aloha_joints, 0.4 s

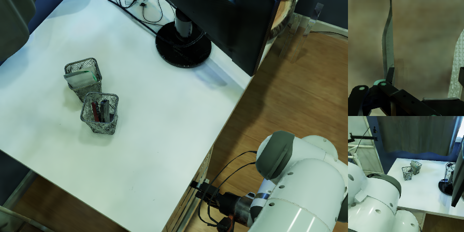R joints -30 91 1 -97 87 107 -98, 383 52 -204, 41 87 -27, 12 25 96, 88. Camera 38 96 1051, 44 3 -90, 7 -100 0
[-0.521, 1.585, 0.017, -1.697, 1.523, 1.871, -1.713, 1.00]

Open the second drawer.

[-0.502, 1.603, 0.046, -1.677, 1.563, 1.913, -1.707, 1.00]
